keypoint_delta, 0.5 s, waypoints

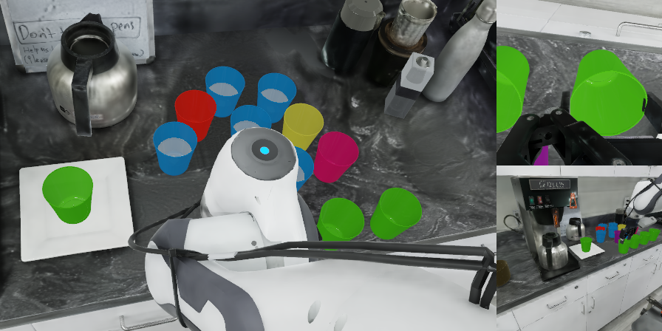R 63 771 340, -6 99 12, -93 -1 -36, 73. Camera 854, 13 83 54, 99 -15 0

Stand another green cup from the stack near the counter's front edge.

R501501507463497492536499520
